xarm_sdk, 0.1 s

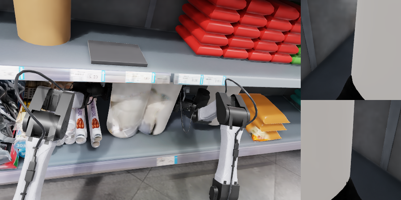R 525 -260 134, 55 84 -4, 83 -55 -4, 0. L 533 -24 185, 35 -93 -12, -93 -36 8, 0. Camera -248 198 761, 71 -36 -60, -28 -93 23
right.set_servo_cartesian([525.3, -260.1, 134.2, -133.9, -86.5, 10.5])
right.set_gripper_position(0)
left.set_servo_cartesian([533.1, -23.6, 184.6, 146.6, -81.9, -35.7])
left.set_gripper_position(0)

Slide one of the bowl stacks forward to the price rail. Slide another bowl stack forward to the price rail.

right.set_servo_cartesian([485.0, -244.5, 150.0, -125.8, -87.6, 4.5])
left.set_servo_cartesian([493.4, -25.3, 205.2, 151.2, -84.8, -41.6])
